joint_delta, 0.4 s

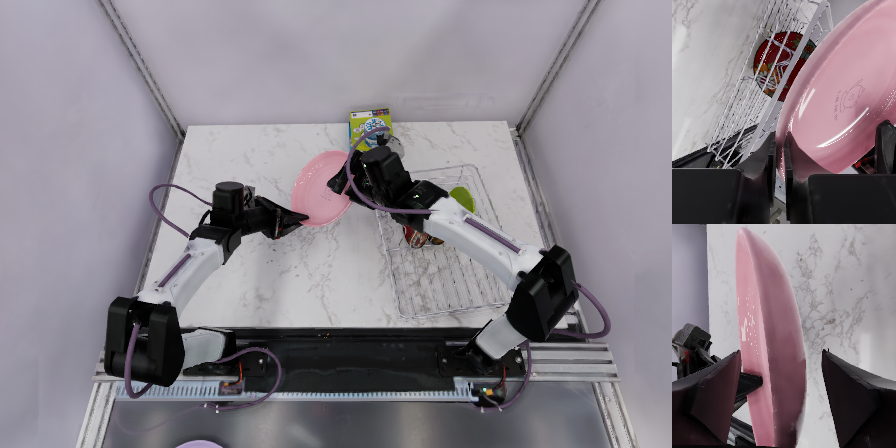R joints 42 91 79 -21 10 55, 349 15 240, 73 44 -53, 0 -77 -64, 63. L joints -10 72 42 -8 37 -80, 301 118 178, 51 -70 -49, 49 -23 84, 6. Camera -159 11 955, 49 3 -87, 0 -100 -3

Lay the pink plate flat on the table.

R523424496418521510501 L525504529435508554494
